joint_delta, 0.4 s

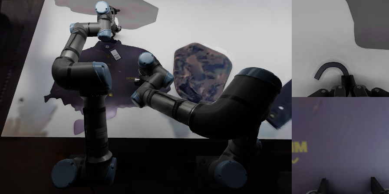R joints -42 -119 -103 -48 90 48, 497 10 12, 0 0 -100, -1 -100 0, 70. L joints -87 -151 -49 -53 88 5, 923 247 18, 31 -2 -95, -5 -100 0, 10. Camera 64 5 978, 35 1 -94, 1 -100 0

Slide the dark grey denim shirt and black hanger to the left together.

R508492512495500508499 L507503498499498507495
